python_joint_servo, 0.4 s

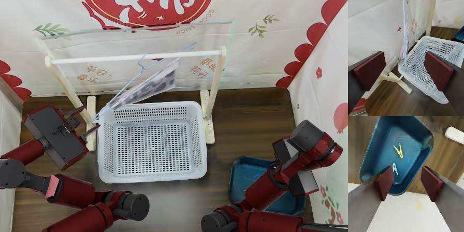R joints -69 133 -93 141 -63 -143 34, 302 -316 167, 10 14 -98, 96 24 13, 45. L joints -124 -131 82 -146 2 135 63, 455 227 321, 60 -60 -53, -78 -58 -22, 61. Camera 84 17 1251, 36 -3 -93, -8 -100 0
right.servo_j([-1.207, 2.330, -1.619, 2.466, -1.103, -2.488, 0.589])
right.gripper.move(0.045)
left.servo_j([-2.169, -2.293, 1.423, -2.552, 0.041, 2.349, 1.097])
left.gripper.move(0.061)

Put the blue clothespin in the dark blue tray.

finish()
